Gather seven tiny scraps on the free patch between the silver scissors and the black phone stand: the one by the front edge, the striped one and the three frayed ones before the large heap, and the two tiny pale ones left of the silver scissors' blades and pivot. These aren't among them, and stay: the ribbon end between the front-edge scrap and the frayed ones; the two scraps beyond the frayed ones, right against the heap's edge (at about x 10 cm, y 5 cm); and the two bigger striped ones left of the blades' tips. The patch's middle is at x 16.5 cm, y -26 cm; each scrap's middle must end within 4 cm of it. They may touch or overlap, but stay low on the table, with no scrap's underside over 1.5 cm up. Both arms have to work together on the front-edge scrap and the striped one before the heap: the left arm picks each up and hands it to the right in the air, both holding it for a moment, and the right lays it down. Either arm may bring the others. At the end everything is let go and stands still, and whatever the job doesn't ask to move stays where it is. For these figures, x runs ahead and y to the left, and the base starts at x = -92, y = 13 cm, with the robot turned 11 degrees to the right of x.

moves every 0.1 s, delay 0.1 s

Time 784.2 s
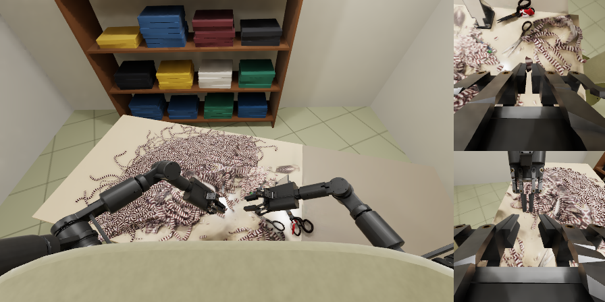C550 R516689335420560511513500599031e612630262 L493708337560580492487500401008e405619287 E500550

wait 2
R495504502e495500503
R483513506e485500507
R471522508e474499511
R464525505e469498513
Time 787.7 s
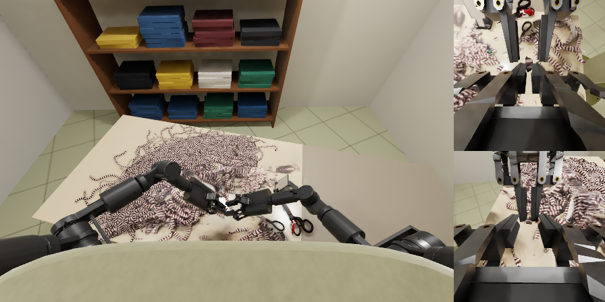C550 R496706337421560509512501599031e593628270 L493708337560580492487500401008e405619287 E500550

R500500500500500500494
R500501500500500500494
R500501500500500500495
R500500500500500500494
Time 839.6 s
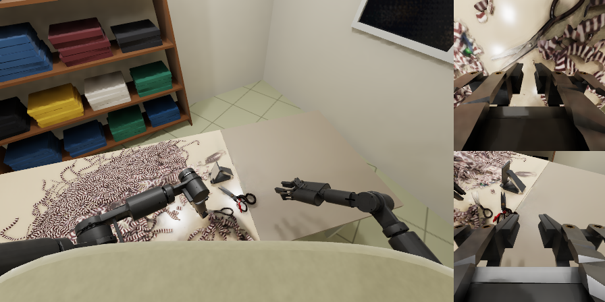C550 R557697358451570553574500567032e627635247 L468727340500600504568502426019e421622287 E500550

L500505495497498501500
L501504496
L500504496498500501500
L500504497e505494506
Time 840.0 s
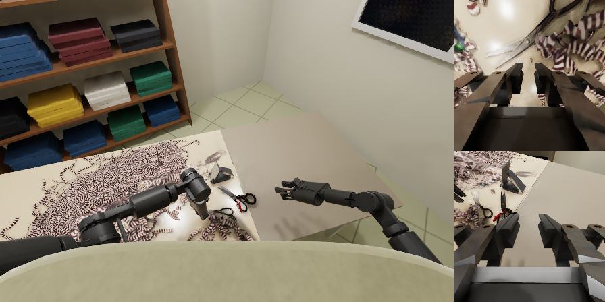C550 R557697358451570553574500567032e627635247 L468729338499600500569501428019e424621288 E500550

L501503499
L500504500
L499505500
L500504500
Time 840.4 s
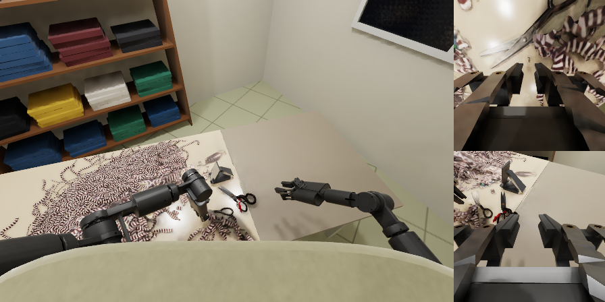C550 R557697358451570553574500567032e627635247 L468731337499600499569500428019e425619289 E500550

L500504500
L501504500
L500505500
L500504500
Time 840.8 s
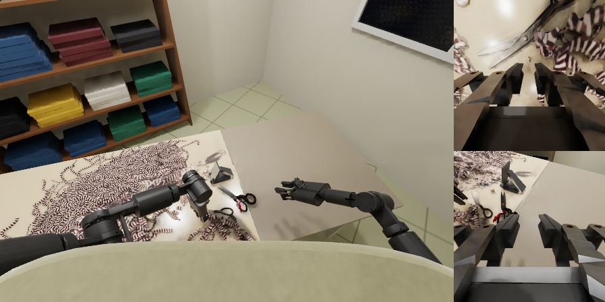C550 R557697358451570553574500567032e627635247 L468732337498600499569500428019e426619289 E500550

L500504500
L500504500
L500503500
hold
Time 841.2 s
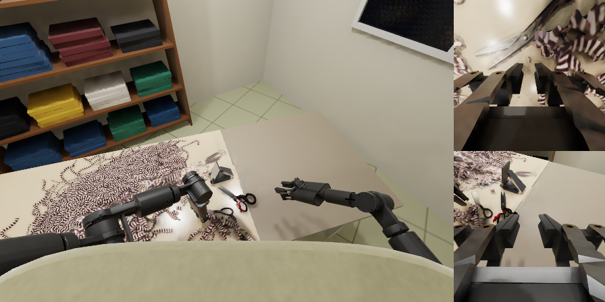C550 R557697358451570553574500567032e627635247 L468734337498600499569500428019e427618290 E500550

hold
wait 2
L502502500500498500500
L503503501500496500500
L503503502500496500500
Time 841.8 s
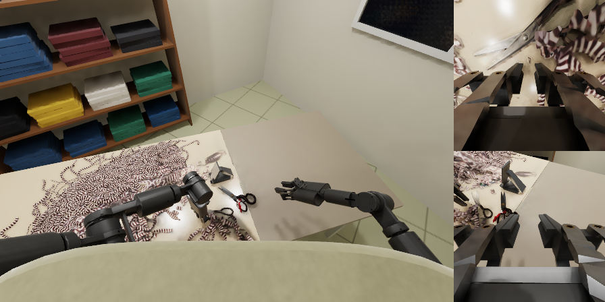C550 R557697358451570553574500567032e627635247 L468734337498600499571500429019e428618290 E500550

L502502501
L502502501
L500504500
L501504500
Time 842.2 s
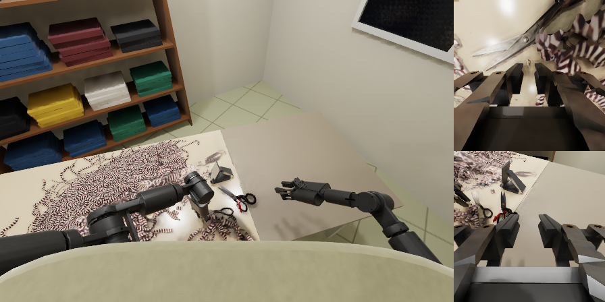C550 R557697358451570553574500567032e627635247 L469736338498600499573500431019e430616291 E500550

L500502500
L500502500
L500504500
L501504500
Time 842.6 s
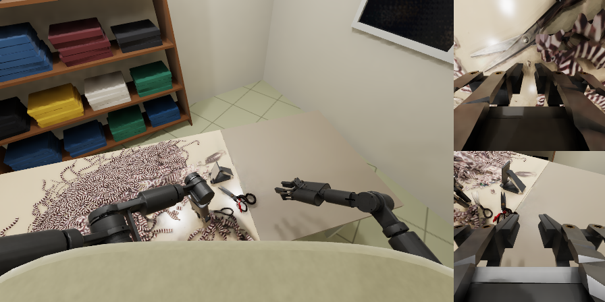C550 R557697358451570553574500567032e627635247 L469737338498600499573500431019e431615291 E500550

L501503501
L500503500
hold
hold
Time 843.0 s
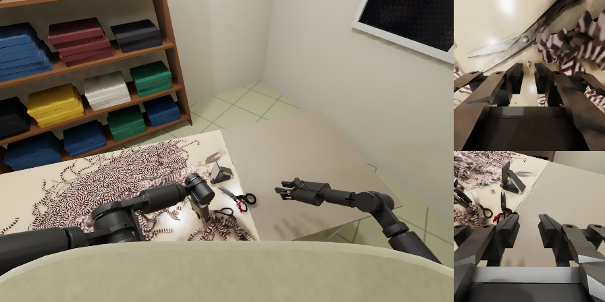C550 R557697358451570553574500567032e627635247 L469738338498600499573501431019e433613292 E500550

hold
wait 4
L500501500500500500495
L500501500500500500495
L500500500500500500495
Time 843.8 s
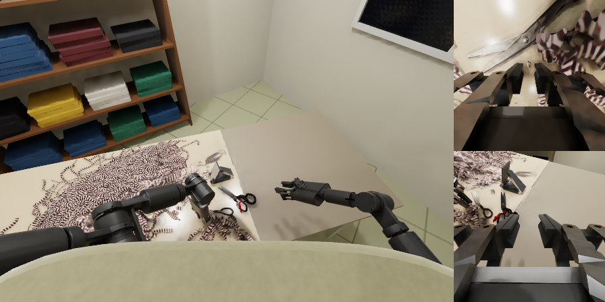C550 R557697358451570553574500567032e627635247 L469738338498600499572500431017e434613292 E500550

L500500500500500500495
L499501500500500500495
L500500500500500500495
L500500500500500500495
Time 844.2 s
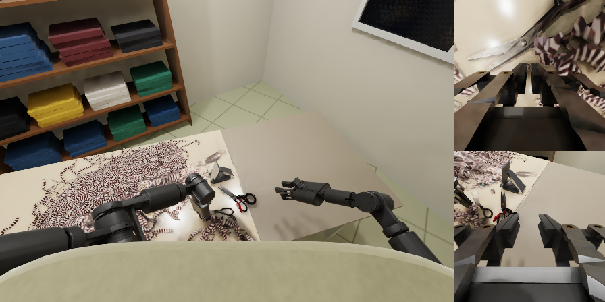C550 R557697358451570553574500567032e627635247 L470737338499600499572500431007e434613292 E500550

L500501500500500500495
hold
hold
hold
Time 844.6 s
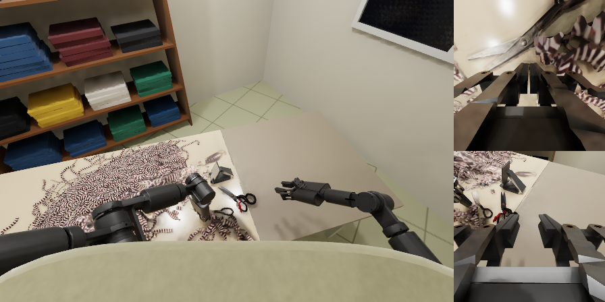C550 R557697358451570553574500567032e627635247 L470737338499600499572500431003e434613292 E500550

hold
L500500500500500500508
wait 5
L500491500
L500481500
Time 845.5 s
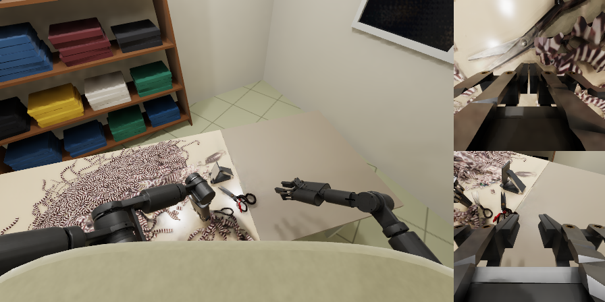C550 R557697358451570553574500567032e627635247 L470736338499600499572500431003e433613292 E500550

L499477506
L500476511
L501485508
L501496503
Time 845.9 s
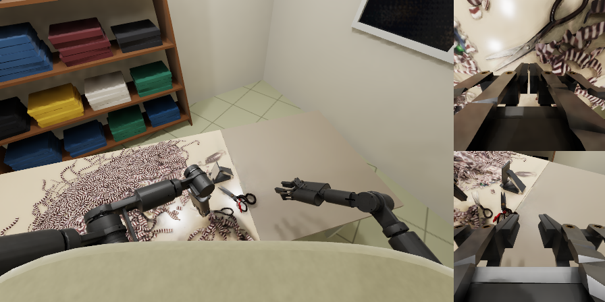C550 R557697358451570553574500567032e627635247 L471728341499600499572500431003e428616291 E500550

hold
hold
hold
hold
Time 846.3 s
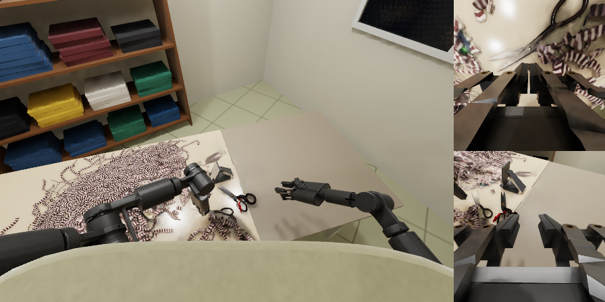C550 R557697358451570553574500567032e627635247 L470727341499600499572500431003e427616292 E500550

L499493512504502499500
L498485524508504497500
L495481531511505496500
L494480533512506495500
L496491525510505496500
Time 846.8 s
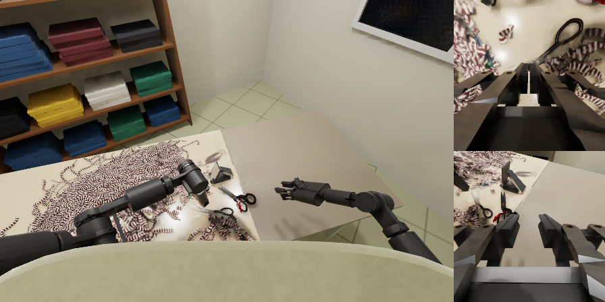C550 R557697358451570553574500567032e627635247 L470720351505599511568505427003e420619291 E500550

L497502516507503497500
L498505513506503497500
L498504510505502498500
L498507507504502499500
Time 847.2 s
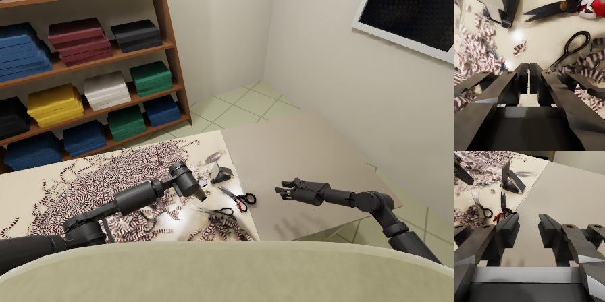C550 R557697358451570553574500567032e627635247 L469720359510597522565510425003e413623289 E500550

L499511507505503498500
L499512508505503498500
L498512507504502498500
L500511507505502498500e499507491
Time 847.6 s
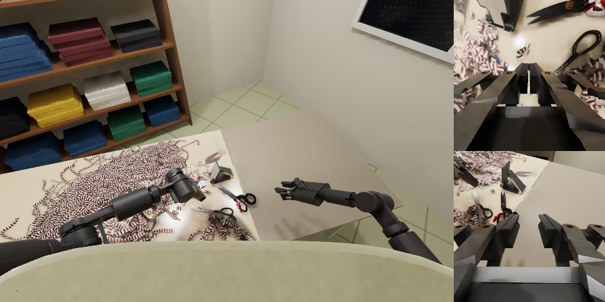C550 R557697358451570553574500567032e627635247 L468723361513595527563513423003e411624287 E500550

L500512507505503498500e500508490
L499513506505503498500
L499510506504502498500
L499511504
